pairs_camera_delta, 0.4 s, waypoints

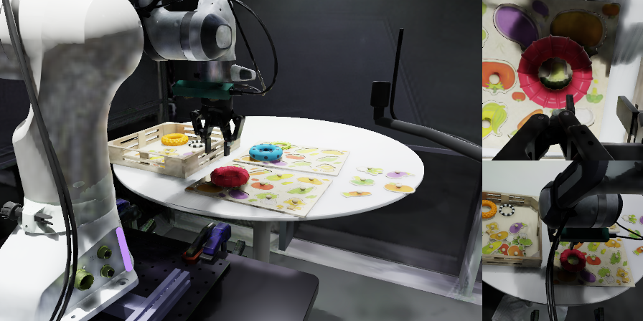R -60 -26 961, -2 95 31, -91 -15 38, 48. Camera 371, 0 -94 -33

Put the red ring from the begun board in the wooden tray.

position x=+7 y=+14 z=-6 rotation rx=+1.0 ry=-1.8 rz=-1.7 grip=+1
